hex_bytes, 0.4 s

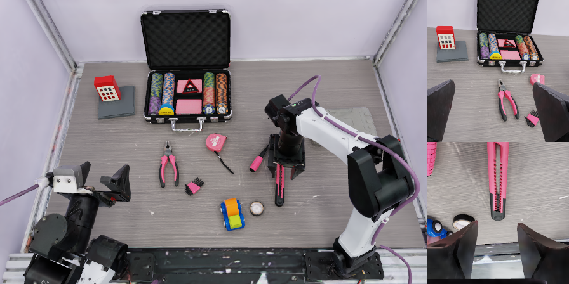R 179 895 402, 1 100 -2, 99 -1 -13, 46. L -260 676 324, 11 -3 99, 98 -15 -11, 92. Camera 971, -2 87 49, 100 2 0

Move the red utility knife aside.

8987FD9D380781E822814800800800800800800000
